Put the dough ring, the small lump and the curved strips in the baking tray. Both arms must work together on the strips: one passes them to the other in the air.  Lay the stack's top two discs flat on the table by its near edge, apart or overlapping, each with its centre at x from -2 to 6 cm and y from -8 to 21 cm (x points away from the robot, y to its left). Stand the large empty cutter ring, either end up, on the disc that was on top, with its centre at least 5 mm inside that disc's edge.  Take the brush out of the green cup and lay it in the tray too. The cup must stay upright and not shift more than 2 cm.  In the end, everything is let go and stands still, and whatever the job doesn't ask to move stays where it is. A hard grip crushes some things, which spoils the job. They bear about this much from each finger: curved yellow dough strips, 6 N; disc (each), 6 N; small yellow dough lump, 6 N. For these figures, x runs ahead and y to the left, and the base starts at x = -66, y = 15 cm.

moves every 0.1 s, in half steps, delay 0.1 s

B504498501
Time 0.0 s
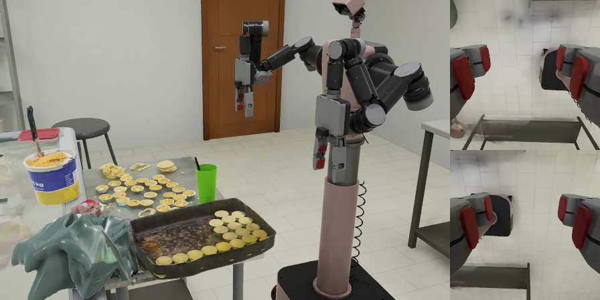C520 R525658826500600498467502594104e540605855 L589656624500600497469503595105e617603613 E500541

R502502494 B509497501
R502502494 B514495500
R501500496 B517494501
R501500496 B518493501
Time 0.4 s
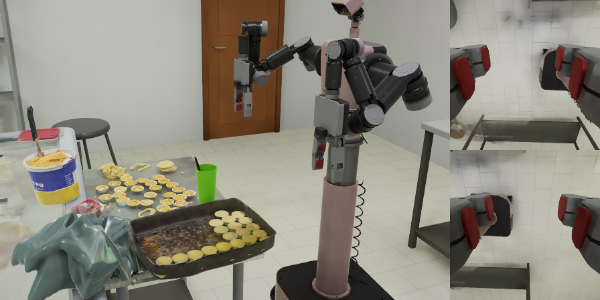C520 R523658825500600498467502594105e538605855 L587656624500600497469503595105e615603613 E500541

R501500496 B518493501
B518493501
B519493501
B519493501
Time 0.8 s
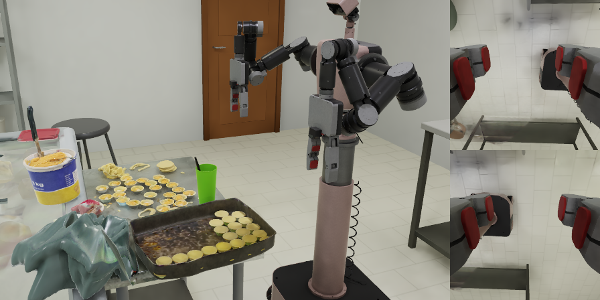C520 R518658825500600498467502594105e533605855 L582656624500600497469503595105e610603613 E500541

B519492501
B519492500
B518492501
B518493501
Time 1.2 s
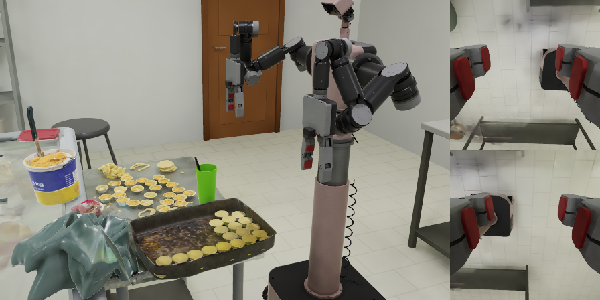C520 R513658825500600498467502594105e527605855 L577656624500600497469503595105e605603613 E500541

B518493501
B518493501
B519493501
B519493501
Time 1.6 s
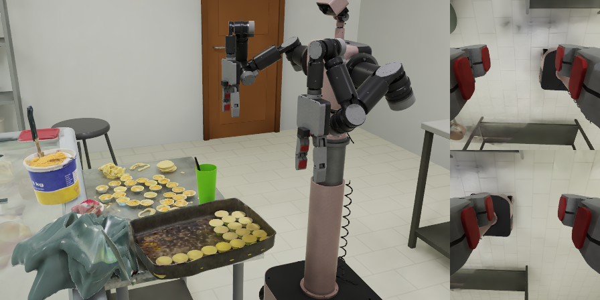C520 R508658825500600498466502594105e522605855 L572656624500600497469503595105e601603613 E500541

B519493501
B518493501
B518493501
B518492501
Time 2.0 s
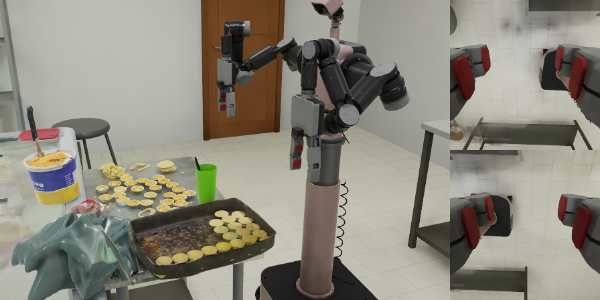C520 R502658825500600498466502594105e517605855 L567656624500600497469503595105e596603613 E500541

B518492500
B519492501
B519493501
B519493501
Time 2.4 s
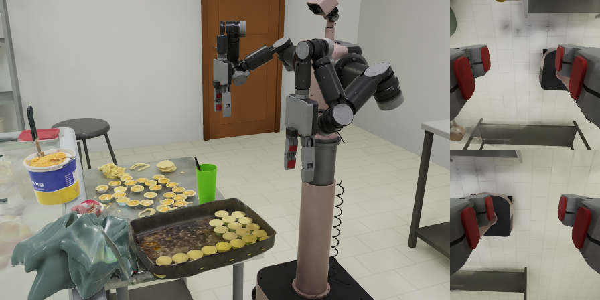C520 R497658825500600498466502594105e512605855 L562656624500600497468503595105e591603613 E500541

B518493501
B518493501
B518493501
B518493501
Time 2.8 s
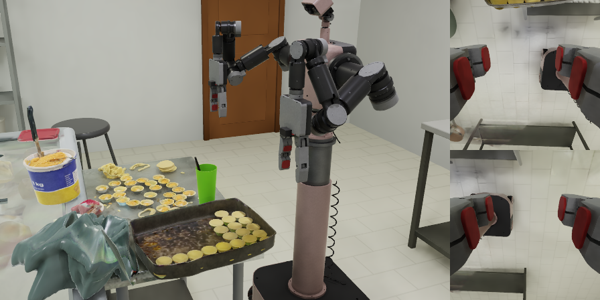C520 R492658825500600498466502594105e506605855 L557656624500600497468503595105e586603613 E500541

B519493501
B519492501
B519492501
B518492501
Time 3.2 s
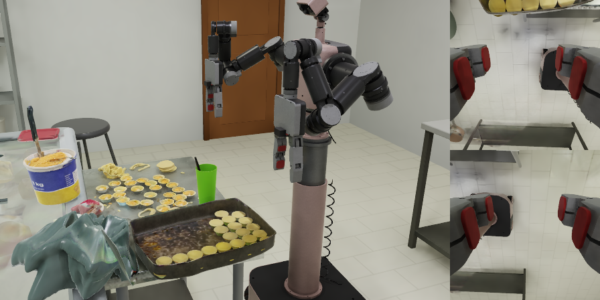C520 R487658825500600498466502594105e501605855 L553656624500600497468503595105e581603613 E500541

B518493501
B518493501
B518493501
B519493501
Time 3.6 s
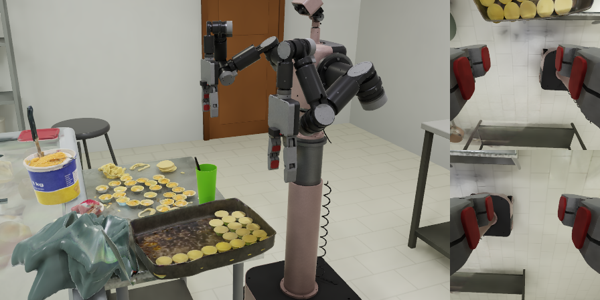C520 R482658825500600498466502594105e496605855 L548656624500600497468503595106e576603614 E500541

B519493501
B519493500
B518493500
B518493501
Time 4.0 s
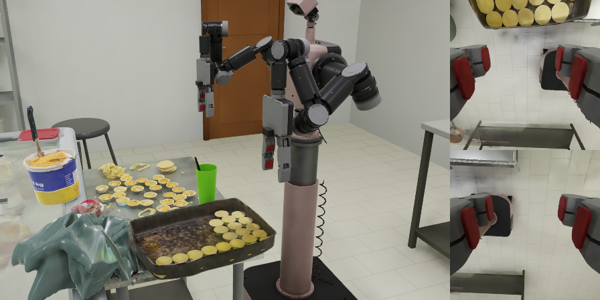C520 R476658824500600498466502594105e491605855 L543656624500600497468503595106e571603613 E500541

B518492501
B518492501
B519492501
B519493501
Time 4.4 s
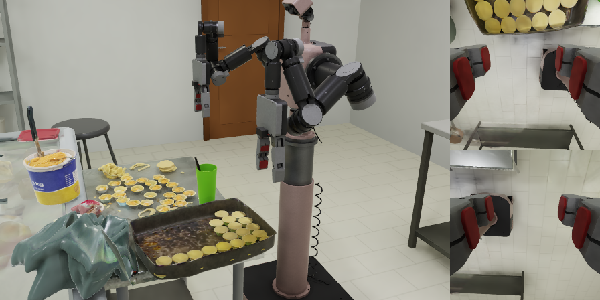C520 R471658825500600498465502594105e486605854 L538656624500600497468503595106e566603614 E500541

B519493501
B518493501
B518493501
B518493501
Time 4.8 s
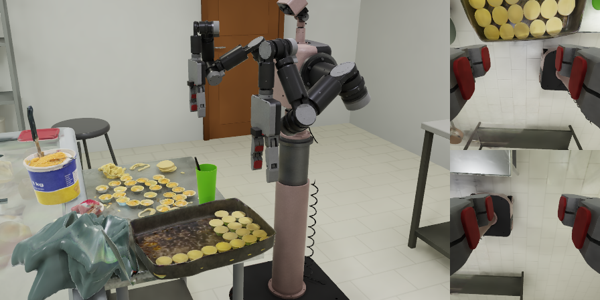C520 R466658824500600498465502594105e480605854 L533656624500600497468503595106e562603614 E500541

B518493501
B519493501
B519492501
B519492501
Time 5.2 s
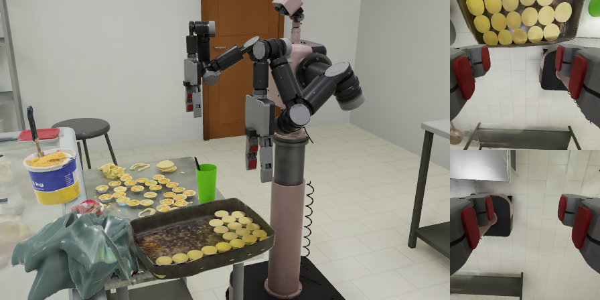C520 R461658824500600498465502594105e475605854 L528656624500600497467503594106e557603614 E500541

B518492501
B518493501
B518493501
B518493501
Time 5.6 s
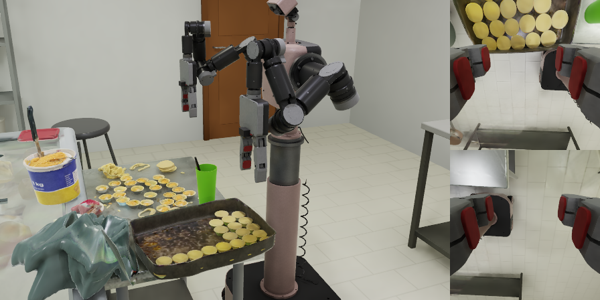C520 R456658824500600498465502594105e470605854 L523656624500600497467503594106e552603614 E500541

B518493501
B519493500
B519493501
B519493501
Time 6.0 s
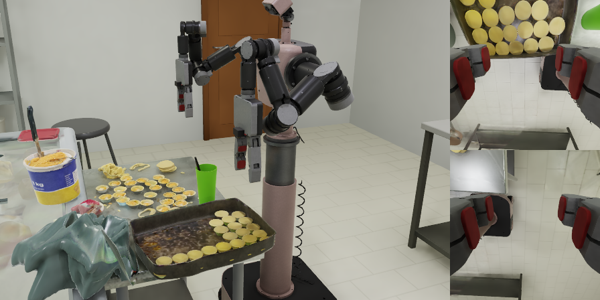C520 R451658824500600498465502594105e465605854 L518656624500600497467503594106e547603614 E500541

B519492501
B518492501
B518492501
B518493501
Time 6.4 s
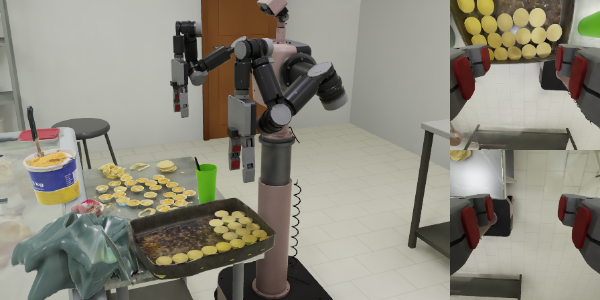C520 R445658824500600498465502594105e459605854 L513656624500600497467503594106e542603614 E500541

B518493501
B518493501
B518493501
B518493501
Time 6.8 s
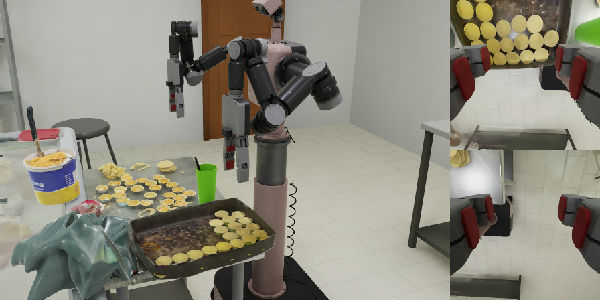C520 R440658823500600498464502593105e454605854 L509656624500600497467503594106e537603613 E500541

B519493500
B519493500
B519492501
B519492501
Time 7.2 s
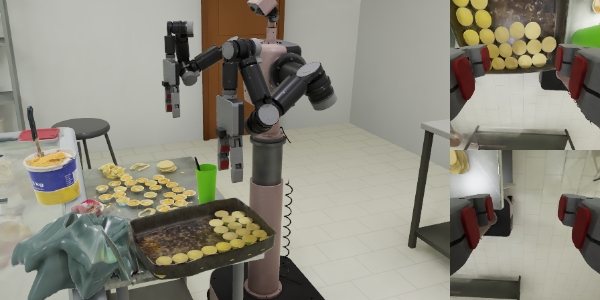C520 R435658823500600498464502593105e449605853 L504656624500600497467503594106e532603613 E500541

B518492501
B518493501
B518493501
B518493501
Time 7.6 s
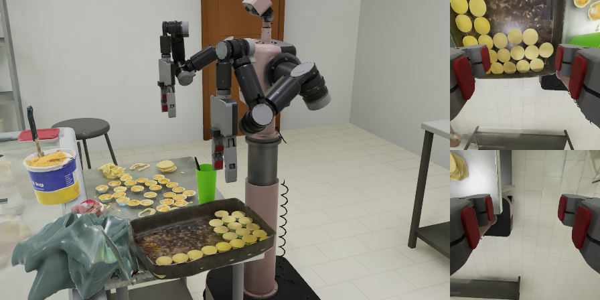C520 R430658823500600498464502593105e444605853 L499656624500600497467503594106e527603613 E500541

B514495501
B509496500
B505497500
hold
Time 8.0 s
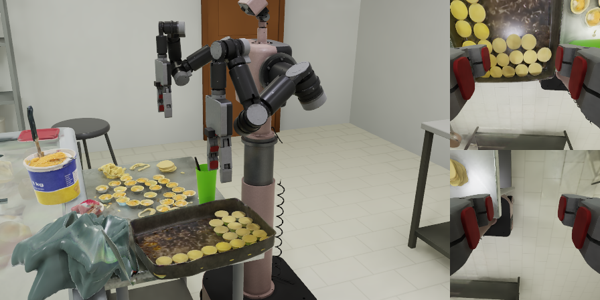C520 R426658823500600498464502593105e440605853 L495656624500600497466503594106e524603613 E500541

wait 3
Le500500500
L499500502503504499500e500500500
L500502506504508499500e501500498
L500502511507510498500e503500499
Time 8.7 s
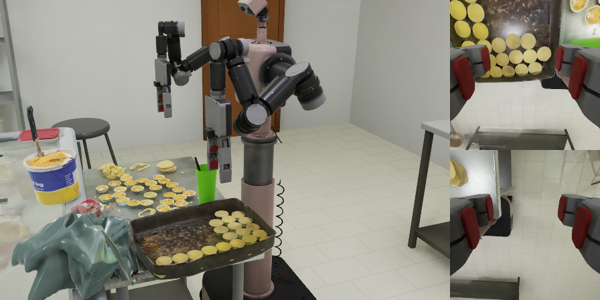C520 R425658823500600498464502593105e439605853 L495656624501600498468502595106e523603613 E500541

L500502513508514496500e503500499
L499504515510518497500e503500499
L499506516513522498500e505502498
L498506518515522499500e506504496
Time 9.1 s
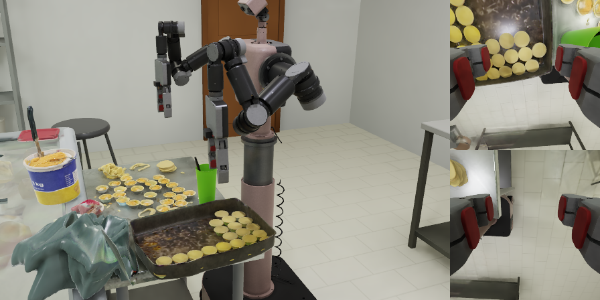C520 R425658823500600498464502593105e439605853 L494657627502600504480496598106e524603613 E500541

L497504520515524501500e505502498
L497504522516528501500e505502498
L494502523518528502500e506502496
L491502525520528503500e506500496
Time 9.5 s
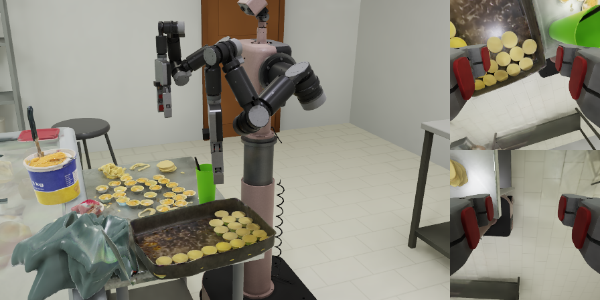C520 R425658823500600498464502593105e439605853 L494658632504599515499485599106e525604613 E500541

L491502526521530505500e506502496
L489500526523532508500e506504496
L487498525522532510500e506504496
L487498525521530514500e508504496
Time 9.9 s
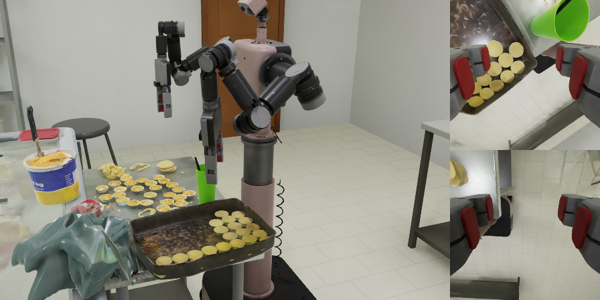C520 R425658823500600498464502593105e439605853 L491658637504595529523470593106e526604612 E500541

L485496524522530516500e508506496
L483496524522530516500e506502496
L481494523521528518500e506502496
L480494521521526520500e506502496
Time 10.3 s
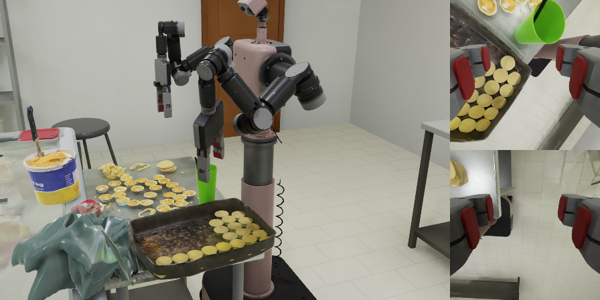C520 R425658823500600498464502593105e439605853 L488658643502590543547461579106e527605611 E500541

L479492518521526520500e505502498
L480492516520524522500e505500498
L480492514517522523500e508504496
L479490512515520522500e505502498
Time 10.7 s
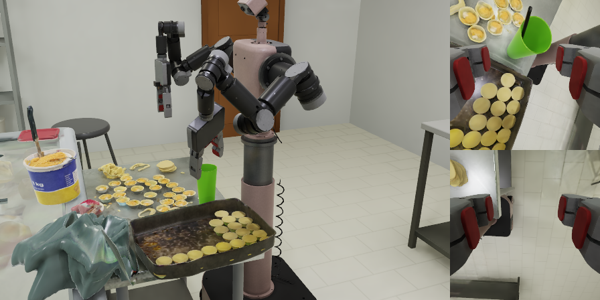C520 R425658823500600498464502593105e439605853 L484656647497583556567460562106e529606610 E500541

L479490512514518522500e505500498
L480492510514516522500e505502498
L483492507512514521500e505502498
L485492507510512518500e504502499
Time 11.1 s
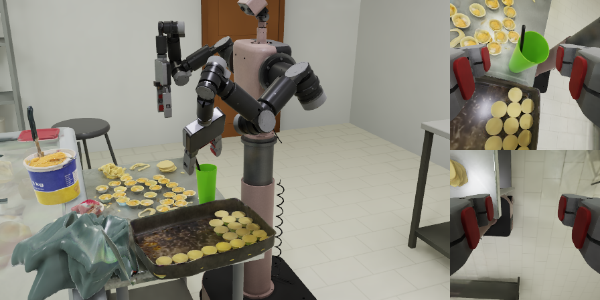C520 R425658823500600498464502593105e439605853 L479654649492576564581467549106e530606610 E500541

L485494505509512516500e503500499
L486494504507510515500e503500499
L490494503504506512500e504502499
L493496502504504508500e503502499
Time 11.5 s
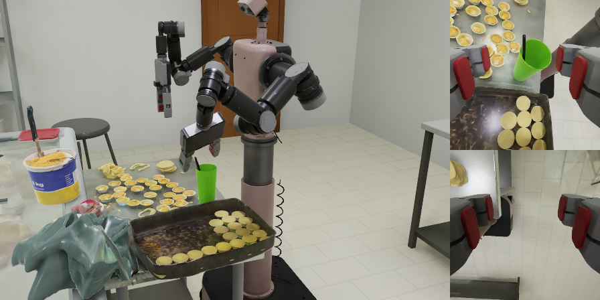C520 R425658823500600498464502593105e439605853 L477653650489571569587474541106e530606610 E500541

L496500501502502505500e502500501
Le502502501
hold
hold
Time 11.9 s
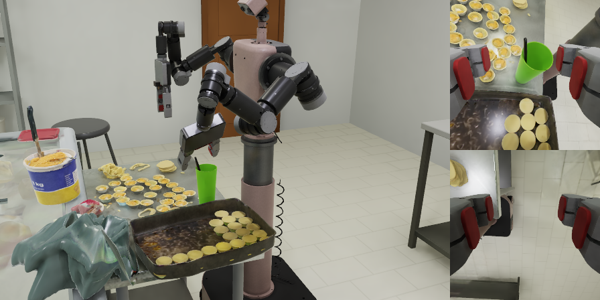C520 R425658823500600498464502593105e439605853 L476653650488570570589476539106e531607610 E500541

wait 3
L499506508500500500485
L500512519500500500485
L498514523500500500506
L498516523500500500489
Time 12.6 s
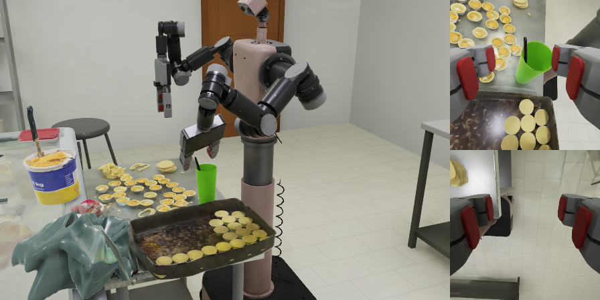C520 R425658823500600498464502593105e439605853 L476655652488570570589476539091e531609610 E500541

L498518523500500500491
L499520521500500500513
L497518520
L497518520502500501506
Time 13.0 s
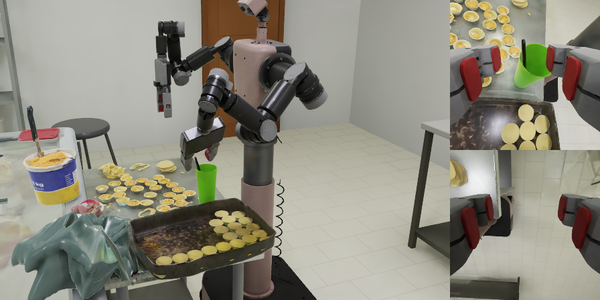C520 R425658823500600498464502593105e439605853 L475658657487570570589477539079e531615613 E500541

L497518520
L499520521
L498514516
L500506506500500500484
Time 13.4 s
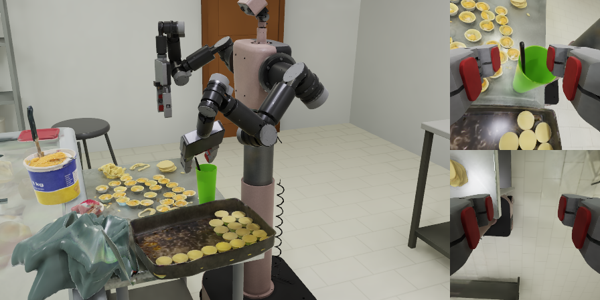C520 R425658823500600498464502593105e439605853 L475662661487569571589477539080e532619615 E500541

L500500500500500500482
L500500500500500500480
L500500500500500500491
L500500500500500500508
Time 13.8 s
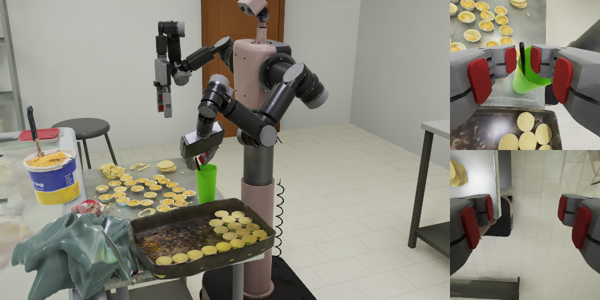C520 R425658823500600498464502593105e439605853 L475662662487569571589477539036e532620615 E500541

L500498500500500500487
L500498500500500500508
L500500500500500500491
L500500500500500500496
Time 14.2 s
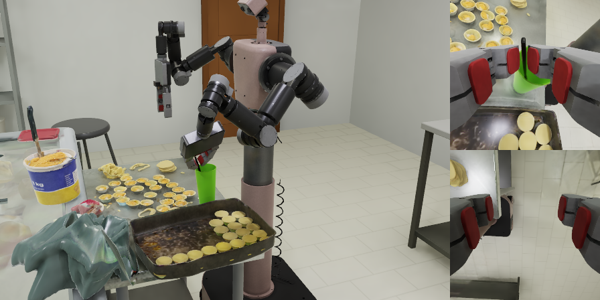C520 R425658823500600498464502593105e439605853 L475662662487569571589477539022e532620615 E500541

L500500500500500500491
hold
hold
hold
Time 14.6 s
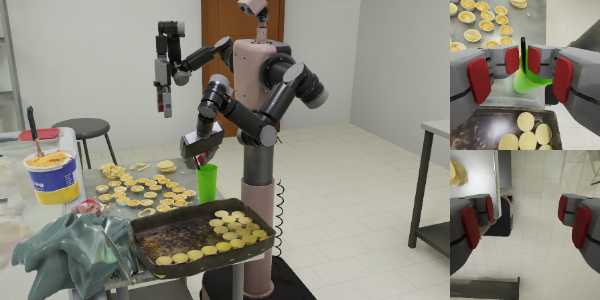C520 R425658823500600498464502593105e439605853 L475662662487569571589477539016e532619615 E500541

hold
L500480500
L500464500
L498434499
L500412500
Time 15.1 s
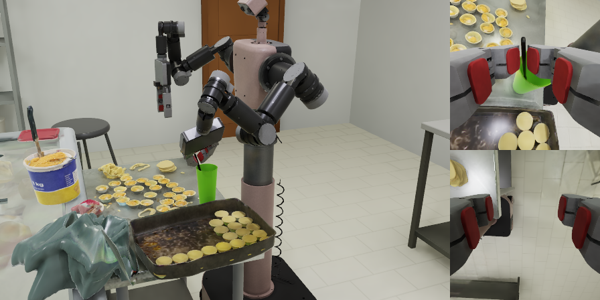C520 R425658823500600498464502593105e439605853 L475657662487569571589476539016e530616614 E500541

L497400501
L498396499
L498392499
L498392499
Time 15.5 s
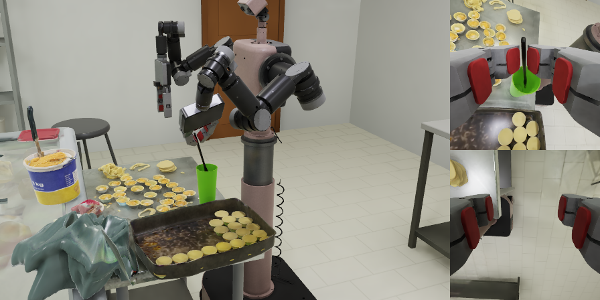C520 R425658823500600498464502593105e439605853 L475636662487569571589476539016e526603613 E500541

L498396499
L500402500
L500426500
L501446498e513436486
